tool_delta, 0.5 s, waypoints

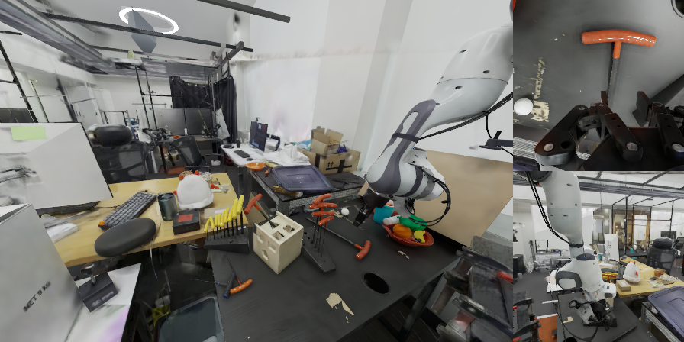R 437 438 564, -15 97 19, -74 2 -67, 40. Camera 564, 0 35 94, 100 -1 0

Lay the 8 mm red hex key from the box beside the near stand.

R411557333494486482499
